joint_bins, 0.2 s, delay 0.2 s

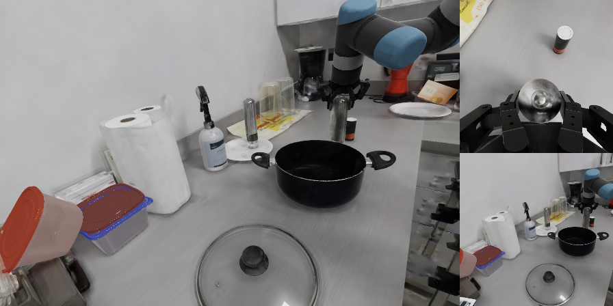R joints -212 -77 121 -156 -106 34, 510 -238 204, 16 -42 -89, -93 -37 0, 47. Camera 318 522 430, 61 -65 -45, -77 -63 -13

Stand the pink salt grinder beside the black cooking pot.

128 128 128 128 128 128 42
